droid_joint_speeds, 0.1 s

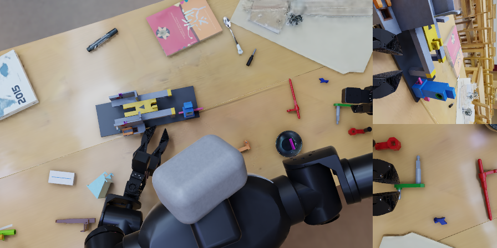R joints -16 -110 78 -99 -28 -5 18, 167 -612 58, 16 1 -99, 90 -41 14, 12. L joints 31 25 -21 -116 2 10 -10, 316 38 42, 69 -59 -42, -65 -76 0, 28. Camera 96 24 1403, 15 -6 -99, -35 -94 0

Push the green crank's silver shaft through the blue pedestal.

[0.00, 0.00, -0.02, -0.05, 0.00, 0.04, 0.00, 0.88, 0.00, 0.00, 0.00, 0.00, 0.00, 0.00, 0.00, 0.67]
